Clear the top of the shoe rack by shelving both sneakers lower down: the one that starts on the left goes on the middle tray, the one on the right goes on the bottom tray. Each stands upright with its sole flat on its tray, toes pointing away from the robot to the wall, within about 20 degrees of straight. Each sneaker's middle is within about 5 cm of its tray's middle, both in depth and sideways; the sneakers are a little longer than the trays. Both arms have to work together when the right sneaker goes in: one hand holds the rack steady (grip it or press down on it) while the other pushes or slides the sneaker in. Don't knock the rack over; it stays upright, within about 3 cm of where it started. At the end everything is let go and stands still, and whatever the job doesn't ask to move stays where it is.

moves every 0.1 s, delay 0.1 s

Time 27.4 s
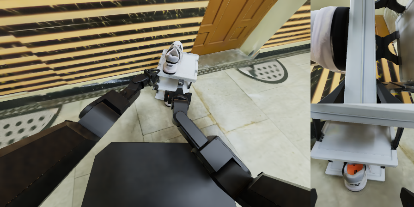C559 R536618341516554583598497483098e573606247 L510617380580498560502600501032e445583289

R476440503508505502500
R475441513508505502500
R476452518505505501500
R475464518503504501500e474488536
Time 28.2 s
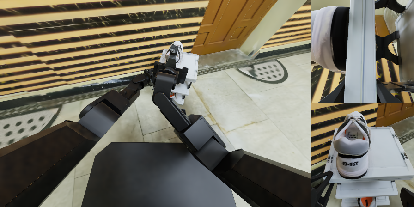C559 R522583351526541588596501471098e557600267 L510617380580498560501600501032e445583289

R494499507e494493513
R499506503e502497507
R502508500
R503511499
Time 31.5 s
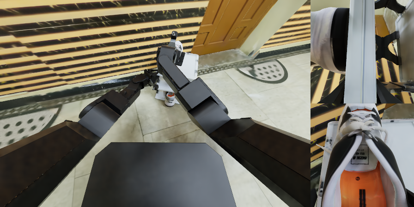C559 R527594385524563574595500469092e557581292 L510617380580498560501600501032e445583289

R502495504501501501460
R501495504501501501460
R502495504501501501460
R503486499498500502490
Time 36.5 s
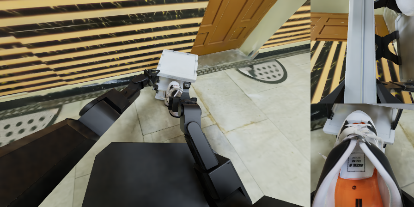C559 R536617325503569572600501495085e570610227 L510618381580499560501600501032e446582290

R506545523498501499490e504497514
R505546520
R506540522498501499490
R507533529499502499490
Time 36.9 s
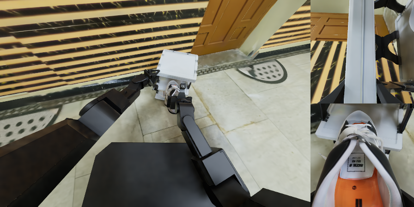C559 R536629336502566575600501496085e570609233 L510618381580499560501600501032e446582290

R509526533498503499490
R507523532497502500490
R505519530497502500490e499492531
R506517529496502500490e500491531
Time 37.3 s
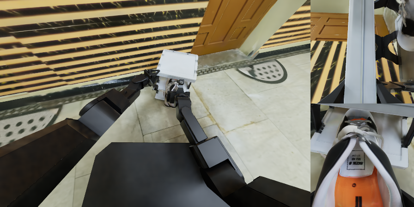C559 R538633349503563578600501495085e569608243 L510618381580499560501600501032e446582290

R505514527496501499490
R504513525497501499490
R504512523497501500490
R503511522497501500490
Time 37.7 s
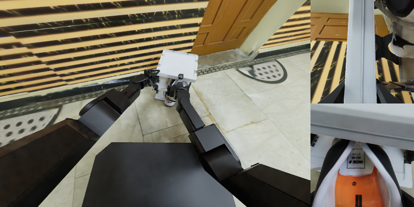C559 R539634361504563578600499495085e569605254 L510618381580499560501600501032e446582290

R503511519498502501490
R503511517499502501490
R503510513500502501490
R502508512500501501490e500493513
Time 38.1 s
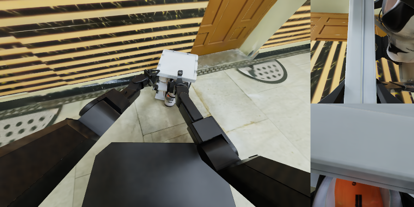C559 R540635369505561579600499495085e568602261 L510618381580499560501600501032e446582290

R502509506498501501515e501495509 L500499500501500500533
R502507502498501499515 L499499500501500500533
R502508498497501500514 L498500501500499500530
R501509497 L499496503500499500509
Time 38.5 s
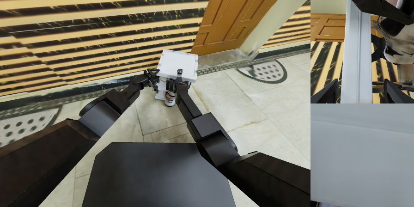C559 R540635372504560580600500495096e568601264 L510619380580499559501600501059e446582290

R502508497 L500494503
R502508497 L500493503
R501506498 L500495503
R498503488 L495496498
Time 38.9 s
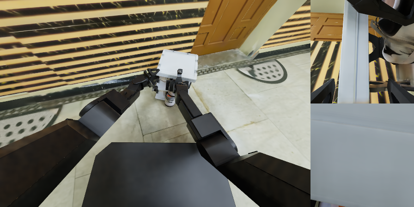C559 R540635372504560580600500495098e568601263 L509620380580500560500600500063e445582290

R494498479 L489496493
R493489467 L484495488
R492486458 L478501486
R496482457 L479500485501501500509
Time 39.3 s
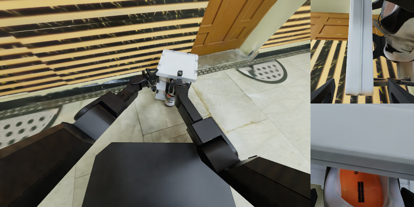C559 R539634365506562578600500493098e568603258 L506619378580499560501600500063e440584287

R498480459 L482497484501501499509
R497480463 L482496485500500499521
R496483465e513503474 L481497485500500500516
R498487469e513502478 L482496488501500500521
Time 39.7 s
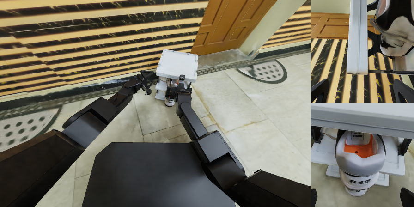C559 R539628350506562578600500493098e572607247 L499620372580500560500600500082e432587281

R499489473 L484495490501500499513
R499494482 L491496494500500499507
R498498490 L496497497
R499500494 L498496499
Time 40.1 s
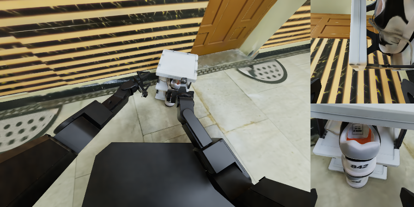C559 R538624343505561579600501493098e574608241 L495619369581500559500600500098e426588277

R500500495 L497497500
R499500495 L496498500
R500501495 L496499500
R499501496 L497499500
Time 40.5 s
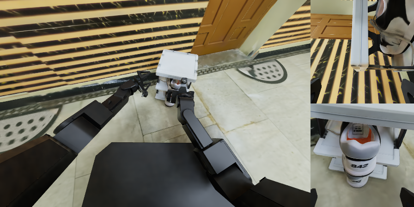C559 R538624343505561579600501494098e575608241 L495619368581499559500600500098e426588277

L498499500
L499498500
L499498500
L498498501
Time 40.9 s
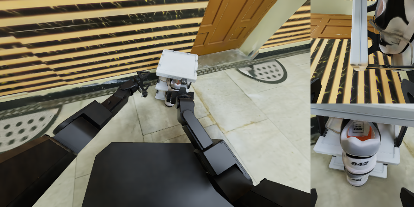C559 R538625342505561579600501494098e575608240 L494619368581500559500600500098e426588277

L499499501
hold
hold
hold
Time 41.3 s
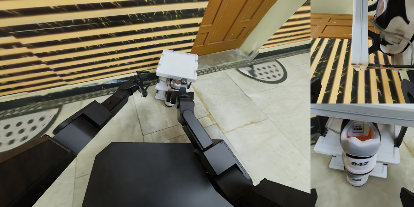C559 R538625342505561579600500494098e575608240 L494619368581499559501600500098e426588276

hold
hold
hold
hold
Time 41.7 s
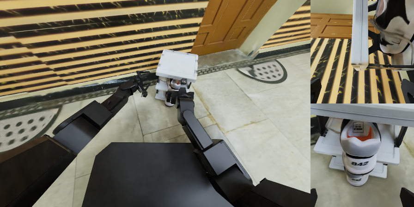C559 R538625342505561579600500494098e575608240 L494619368581499559501600500098e426588276

hold
hold
hold
hold
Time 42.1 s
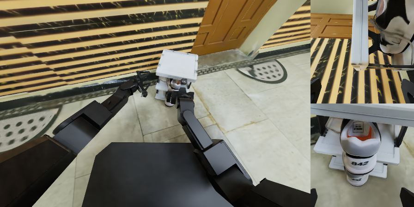C559 R538625342505561579600500494098e575608240 L494619368581499559501600500098e426588276

done
